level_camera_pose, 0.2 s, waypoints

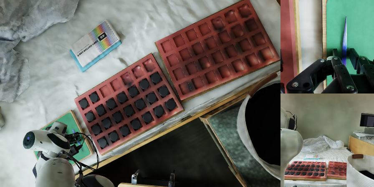R -578 1104 -149, 9 99 -13, -87 1 -49, 26. Camera 1137, -20 98 9, 98 20 0
R356776213509599487413501451026

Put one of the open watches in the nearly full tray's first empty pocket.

R355776213508599487413501452026
